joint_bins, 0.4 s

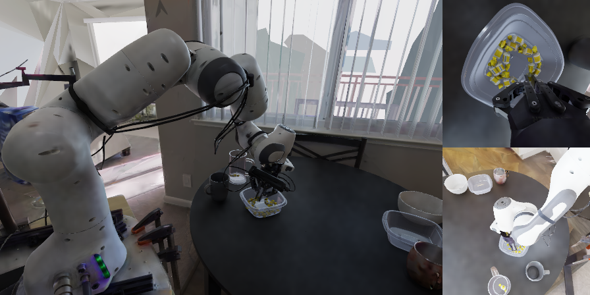R joints -13 57 18 -93 -3 142 -23, 638 81 26, -10 23 -97, -39 88 25, 14. Camera 21 -518 611, 53 76 -38, 82 -57 1

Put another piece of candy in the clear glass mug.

133 103 130 119 127 118 140 1
